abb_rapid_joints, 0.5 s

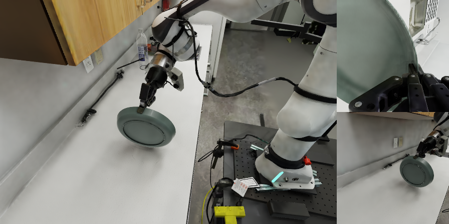R joints -46 5 30 -126 63 109 -43, 549 61 441, 19 84 -50, 0 51 86, 4. Camera 341 520 870, 17 -73 -66, -97 -23 0
MoveAbsJ [-45.5,4.7,30.3,-126.2,62.8,109.0,-43.0], vmax, fine, tool0;
g_MoveTo 3.6;

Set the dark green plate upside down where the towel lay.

MoveAbsJ [-51.2,18.8,26.0,-117.6,63.6,93.7,-46.9], vmax, fine, tool0;
g_MoveTo 0.3;
